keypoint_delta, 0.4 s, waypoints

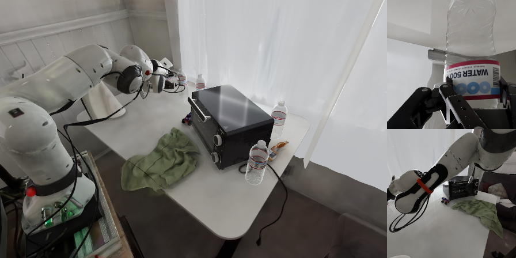R -229 523 1260, 4 54 84, -100 -1 5, 52. Camera 635, -4 62 78, 100 7 0

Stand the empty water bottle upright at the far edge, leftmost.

R495501501459499504539501499
